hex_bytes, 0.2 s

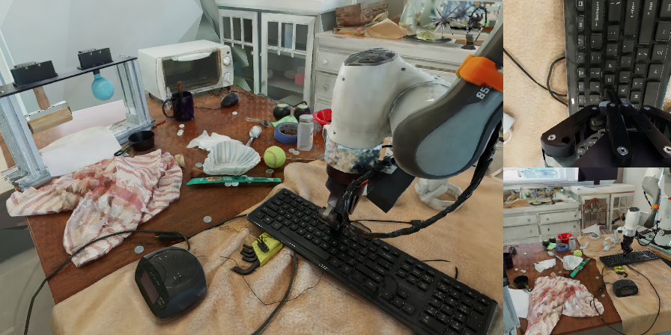R 154 454 499, -3 100 7, -69 3 -73, 0. Camera 509, -2 52 85, 100 3 0

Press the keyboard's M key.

7D29107F78017FF7F8FFE
